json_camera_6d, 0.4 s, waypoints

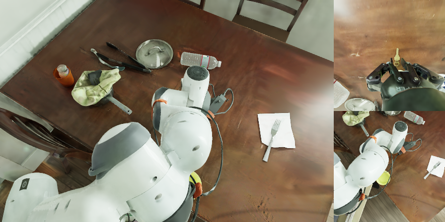R 95 31 1078, 0 44 90, -60 72 -35, 32. Camera 1011, -1 -45 -89
{"arm": {"position": [0.095, 0.031, 1.078], "rotation": [0.802, 0.535, -0.264, -0.597, 0.721, -0.353], "gripper": 0.032}}

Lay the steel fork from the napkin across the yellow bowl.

{"arm": {"position": [0.166, 0.038, 1.022], "rotation": [0.616, 0.735, -0.283, -0.788, 0.572, -0.228], "gripper": 0.032}}
